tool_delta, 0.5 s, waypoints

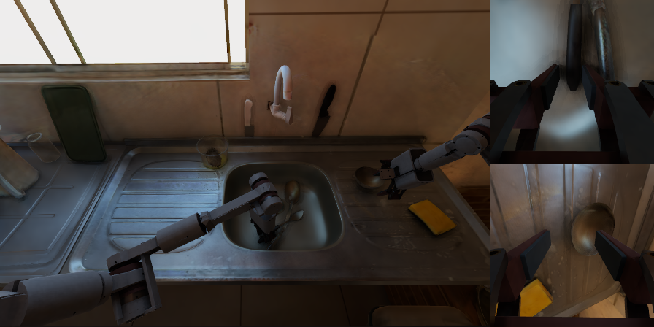R 414 576 465, 0 90 43, 0 -43 90, 55. L 54 746 380, 8 99 7, 61 0 -79, 29. Base. Head 0 46. Camera 648, -1 72 70, 100 1 0

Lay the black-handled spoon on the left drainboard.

R500500500500500500501 L498499502501500501471 B500500500 E500500
